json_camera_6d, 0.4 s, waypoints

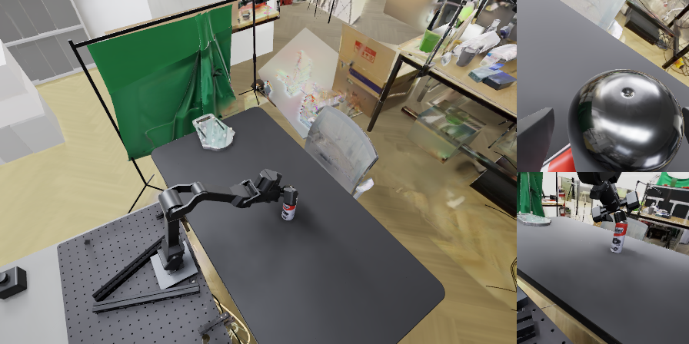R 122 80 1144, 74 -2 67, 66 14 -73, 71. Camera 1110, 0 -62 -79
{"arm": {"position": [0.122, 0.080, 1.144], "rotation": [0.078, -0.990, -0.116, 0.665, 0.138, -0.734], "gripper": 0.071}}

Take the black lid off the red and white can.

{"arm": {"position": [0.122, 0.080, 1.144], "rotation": [0.076, -0.991, -0.112, 0.666, 0.134, -0.734], "gripper": 0.005}}
